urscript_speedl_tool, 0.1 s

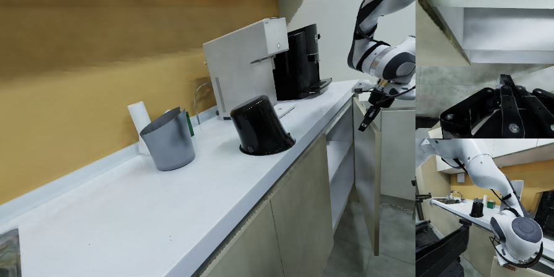R 564 389 823, -31 90 29, 70 0 72, 0. Camera 656, -8 31 95, 97 25 0

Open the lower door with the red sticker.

speedl(in_tool([-0.118, 0.049, -0.031, 0.00, -0.69, -0.09]), a=5)
rq_move(255)
